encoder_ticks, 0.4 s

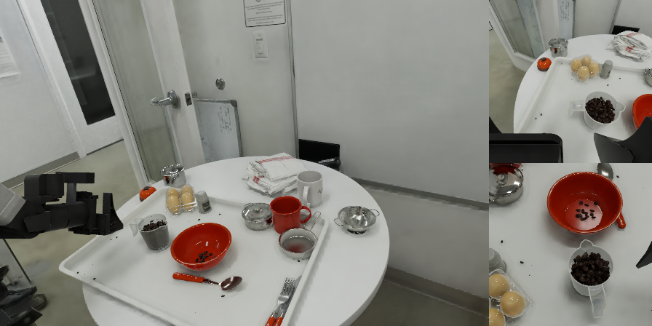R joints 25 124 53 42 7 4, 454 188 132, 83 24 -49, 28 -96 1, 74. Camera 147 -520 587, 72 54 -44, 54 -83 -13
2329,3459,2646,2521,2131,2090,74

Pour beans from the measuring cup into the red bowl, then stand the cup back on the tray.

2329,3459,2645,2519,2131,2090,74
